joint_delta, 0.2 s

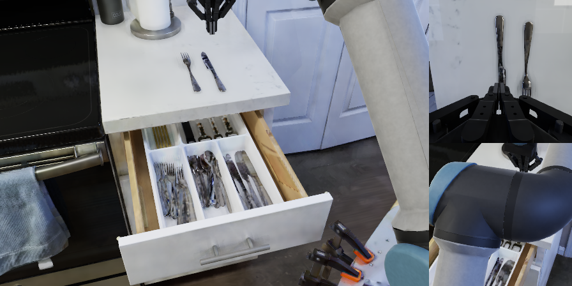R joints -216 -41 52 -100 -90 -172, 729 -357 127, -1 1 -100, 69 72 0, 1. Camera 199 470 584, 40 -63 -66, -85 -53 0

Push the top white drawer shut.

R505476513507500504499
